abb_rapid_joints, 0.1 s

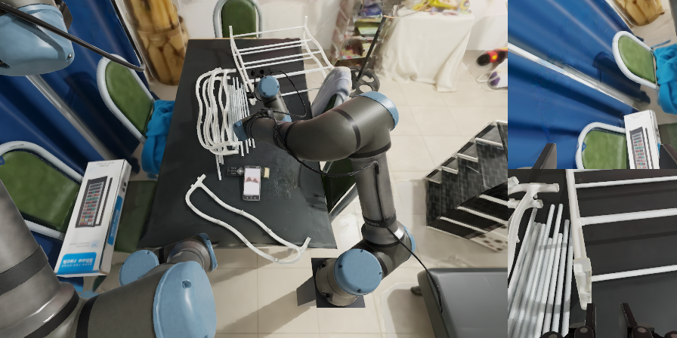R joints -57 -129 -89 -13 74 19, 801 -44 124, 67 7 -73, 12 -99 1, 24. L joints -69 -66 -68 -89 109 39, 349 386 742, 54 53 -65, 1 -78 -62, 88. Camera -117 -17 972, 52 0 -86, 0 -100 0
T_ROB_R: MoveAbsJ [-57.5,-129.1,-88.9,-13.1,73.9,19.3], vmax, fine, tool0;
T_ROB_R: g_MoveTo 24.2;
T_ROB_L: MoveAbsJ [-69.2,-66.1,-68.5,-89.1,109.3,39.2], vmax, fine, tool0;
T_ROB_L: g_MoveTo 87.6;

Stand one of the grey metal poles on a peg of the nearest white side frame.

T_ROB_R: MoveAbsJ [-55.7,-137.4,-86.5,-6.0,72.8,20.0], vmax, fine, tool0;
